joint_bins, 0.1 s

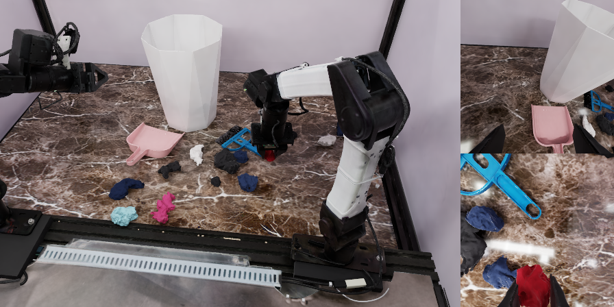R joints 39 91 58 -48 5 27, 249 -234 70, 17 3 -99, 15 -99 0, 28. L joints -35 60 44 -12 -10 -22, 305 223 234, 81 -36 -47, -26 -93 26, 68. Camera -486 -221 767, 72 9 -69, 12 -99 0

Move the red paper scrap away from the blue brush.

120 121 124 126 127 121 55 121 134 130 125 126 128 162
